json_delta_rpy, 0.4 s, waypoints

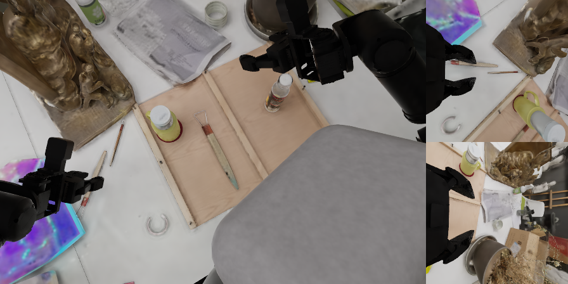R 491 -230 253, 70 12 -70, 17 -99 0, 92. L 413 334 75, 24 -22 -94, -66 -75 0, 40. Camera 155 62 898, 23 -11 -97, -45 -89 0

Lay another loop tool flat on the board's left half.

{"left": {"position": {"x": 4.5, "y": 25.2, "z": -0.8}, "rotation": {"roll": 0.0, "pitch": -0.6, "yaw": -1.7}, "grip": 0.43}}
